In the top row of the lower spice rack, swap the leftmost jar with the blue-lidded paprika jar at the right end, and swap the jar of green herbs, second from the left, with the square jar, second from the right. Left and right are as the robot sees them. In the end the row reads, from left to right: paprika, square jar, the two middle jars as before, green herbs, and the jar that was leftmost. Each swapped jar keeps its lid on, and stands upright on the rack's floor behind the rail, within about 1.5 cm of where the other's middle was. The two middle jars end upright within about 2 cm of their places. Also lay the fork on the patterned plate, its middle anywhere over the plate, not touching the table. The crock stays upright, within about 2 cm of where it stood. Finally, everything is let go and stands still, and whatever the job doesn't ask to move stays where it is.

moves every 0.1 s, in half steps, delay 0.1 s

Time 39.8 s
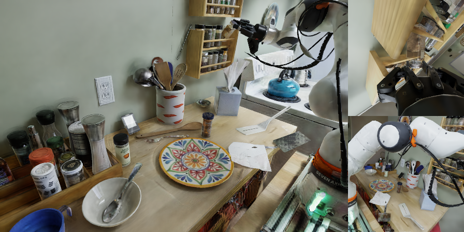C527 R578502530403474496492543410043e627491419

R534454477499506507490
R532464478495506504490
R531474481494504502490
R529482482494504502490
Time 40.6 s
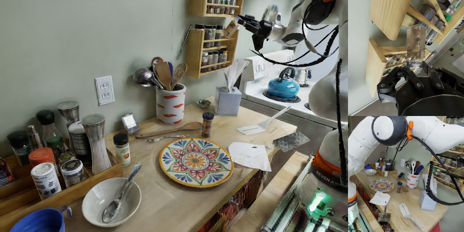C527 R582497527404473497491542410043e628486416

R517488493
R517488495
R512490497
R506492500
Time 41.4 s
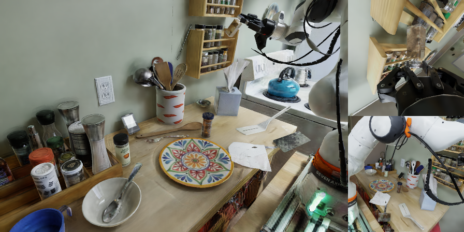C527 R584495525404473499490541409043e628484414

R497500503
R497498503
R497500503
hold
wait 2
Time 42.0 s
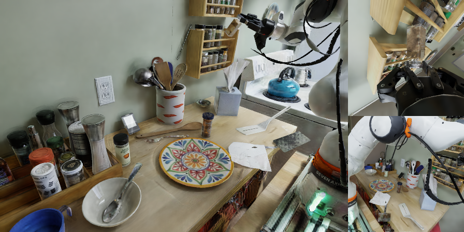C527 R584495525404473499490541409043e628484414

R502502504
R511500489496500495490
R522500474494500491490
R528504452488500487490
R531510429487498484490
R526518411485498480490
R521524403485496480490
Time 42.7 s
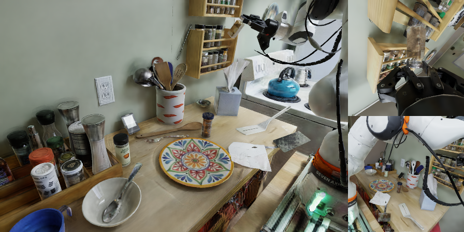C527 R587496521403476499492537408043e628481411

R512534398484496481490
R507542396484496481490
R504546399484496483490
R500552399486496482490
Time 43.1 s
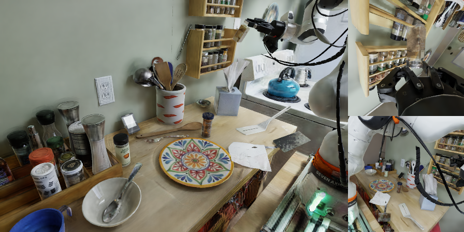C527 R590501510401484498497530405043e627475404

R497556398489496483490
R494558396491494482490
R495542420494496485490
R492544423494496485490
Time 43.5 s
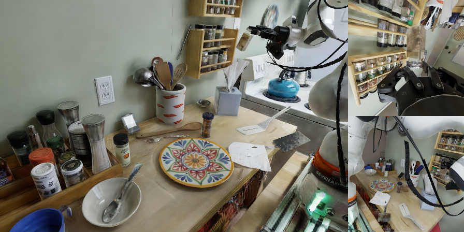C527 R590509497401489496501523403043e626470397

R492548421493496483490
R490558413492494481490
R492546432496496484490
R490550433496498484490
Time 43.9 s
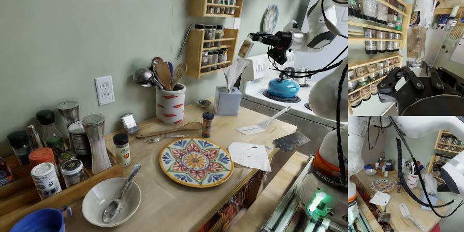C527 R589517486400493493506516402043e625467392

R490556433497498482490
R488566423495496478490
R490550439497498482490
R488550438497496482490
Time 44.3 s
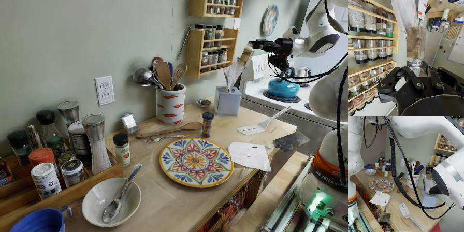C527 R587524478400497491509512401043e625465389

R486554434497496482490
R483564427496494480490
R487552443500496483490
R485554441500496483490
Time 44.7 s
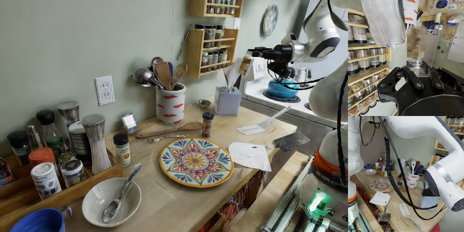C527 R584531470401501488512507401043e624463386

R482556440500494483490
R478564431497492482490
R483550447500494485490
R480552446500494485490
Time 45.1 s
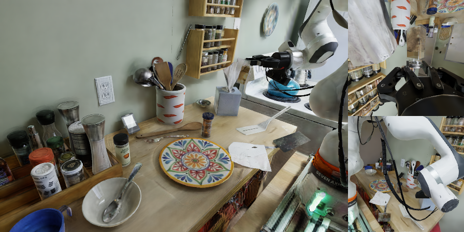C527 R581540462401504485515502401043e623462384

R475556445500494485490
R470564437500492483490
R477550449502492484490
R473552449503492486490
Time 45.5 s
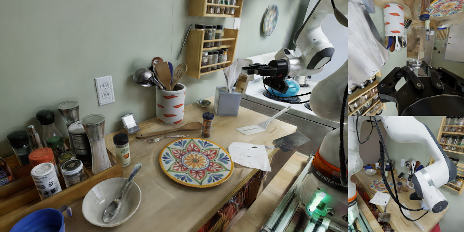C527 R577548454402506483517498401043e622462384

R471554449503492486490
R464562443502490484490
R472548453503490486490
R470550454503490486490
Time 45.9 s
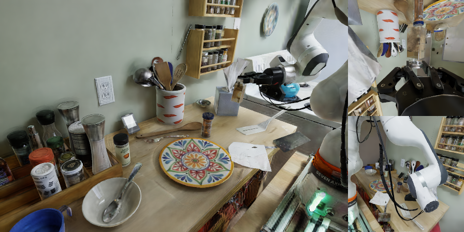C527 R571556448402508480519495402043e620462384

R468554455504490488490
R463564452504490488490
R471552462504492490490
R469558465504492490490
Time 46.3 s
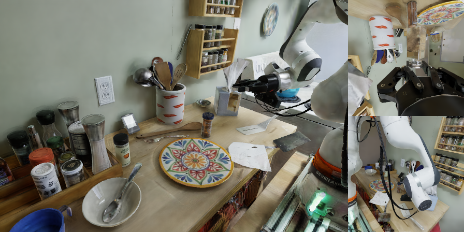C527 R565563440403511477523492403043e619462384

R465564471505492491490
R458572472503492492490
R458580476502492495490
R464580480503492497490
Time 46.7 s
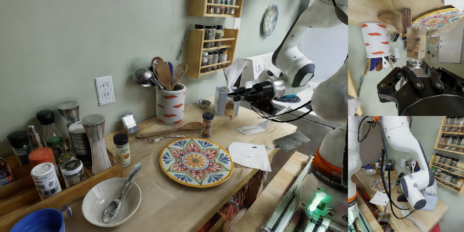C527 R560571434405513473526490404043e617463387

R475570491503492497490
R486562502506494498490
R494552511507496497490
R499544520507498497490
